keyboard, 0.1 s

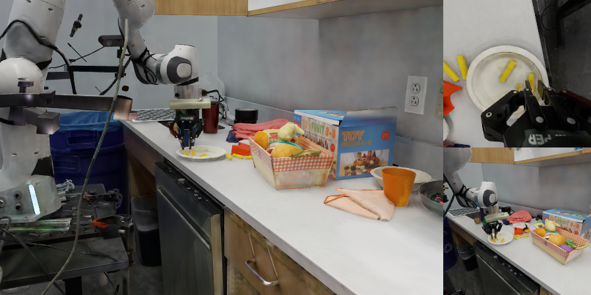R -126 327 1411, -1 100 -1, -99 -1 -14, 20. Camera 372, 0 23 97, 100 0 0

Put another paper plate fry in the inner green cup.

> f6 x1
